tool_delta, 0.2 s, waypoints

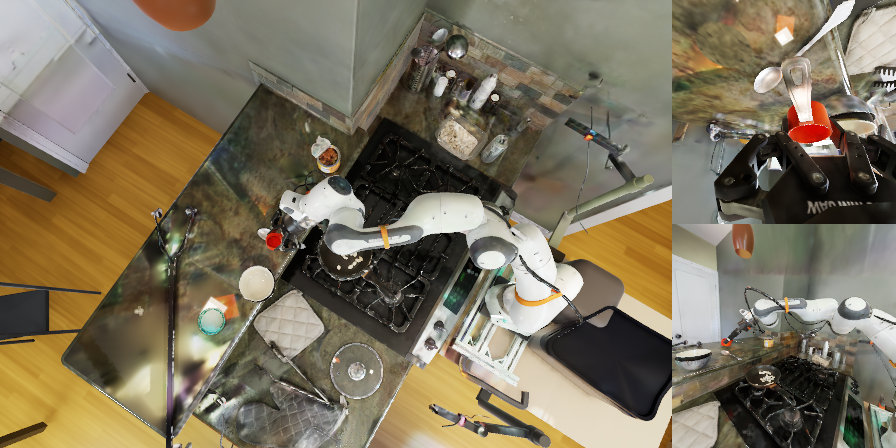R -204 1267 233, -63 72 -31, 42 -3 -91, 54. Camera 1540, 0 97 22, 100 0 0

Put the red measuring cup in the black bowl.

R432582550525518514460
